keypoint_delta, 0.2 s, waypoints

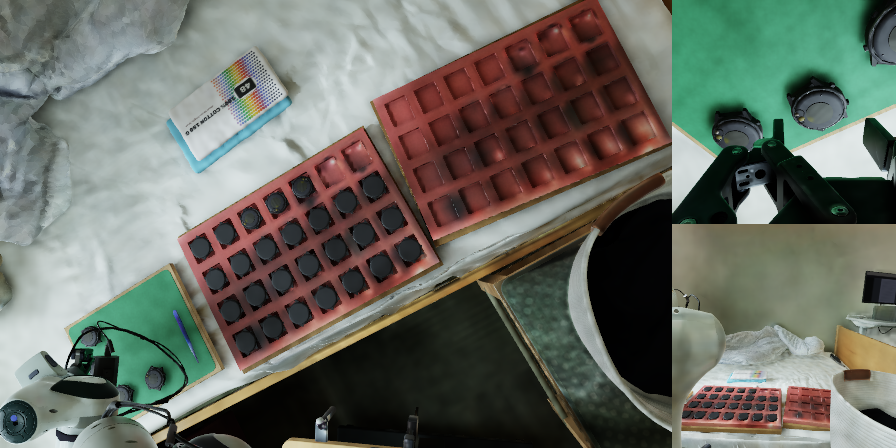R -788 1071 -231, -30 95 3, -8 0 -100, 62. Camera 1137, -20 98 9, 98 20 0

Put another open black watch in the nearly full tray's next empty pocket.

R493513501494498496496498505
